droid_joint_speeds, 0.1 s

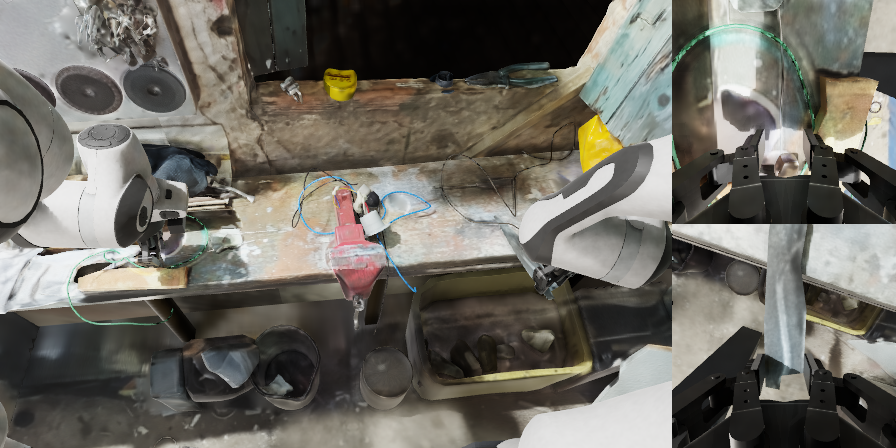R joints -7 8 -13 -160 4 165 -89, 341 -440 27, -4 0 -100, 35 -94 -1, 35. L joints -18 16 20 -147 2 161 38, 443 344 28, -2 11 -99, -99 -11 1, 35. Camera -6 0 799, 54 -3 -84, -5 -100 0

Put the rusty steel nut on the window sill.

[-0.07, -0.58, -0.06, -0.30, -0.32, -0.20, 0.17, 1.00, 0.05, 0.01, 0.03, 0.00, -0.02, 0.02, 0.09, 0.59]
